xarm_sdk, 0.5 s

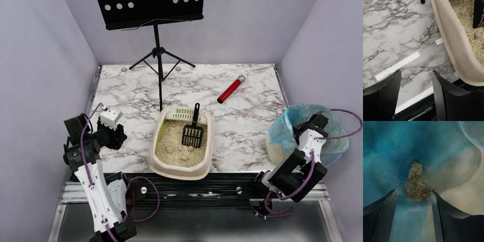R 168 -454 65, 22 -19 -96, -67 -75 -1, 52. L 179 288 235, 72 -39 -57, -47 -88 0, 47. Camera -161 42 950, 48 0 -88, 0 -100 0
right.set_servo_cartesian([168.1, -454.2, 65.4, -179.7, -17.1, -41.9])
right.set_gripper_position(529)
left.set_servo_cartesian([179.4, 287.8, 235.0, 179.7, -55.0, -27.6])
left.set_gripper_position(475)

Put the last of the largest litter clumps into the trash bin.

right.set_servo_cartesian([180.0, -465.1, 132.2, -179.6, -22.2, -42.0])
right.set_gripper_position(530)
left.set_servo_cartesian([179.4, 287.7, 234.9, 179.6, -55.0, -27.6])
left.set_gripper_position(479)
